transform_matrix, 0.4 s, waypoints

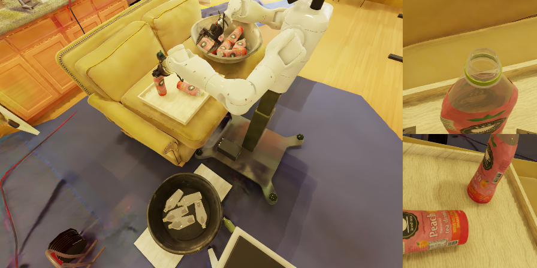R 493 16 430, 33 78 -53, 94 -21 28, 84. L 583 335 437, 70 -24 -68, -33 -94 -1, 55. Camera -50 938 1127, 28 -44 -85, -86 -50 -2
right matrix: -0.108 0.937 0.333 0.493 0.593 -0.208 0.778 0.016 0.798 0.282 -0.533 0.430; gripper: 0.084
left matrix: 0.635 -0.330 0.699 0.583 -0.231 -0.944 -0.236 0.335 0.738 -0.012 -0.675 0.437; gripper: 0.055

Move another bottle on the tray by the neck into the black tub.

right matrix: -0.108 0.938 0.330 0.494 0.584 -0.209 0.785 0.029 0.805 0.277 -0.525 0.427; gripper: 0.085
left matrix: 0.627 -0.336 0.703 0.592 -0.230 -0.942 -0.246 0.328 0.744 -0.007 -0.668 0.438; gripper: 0.056
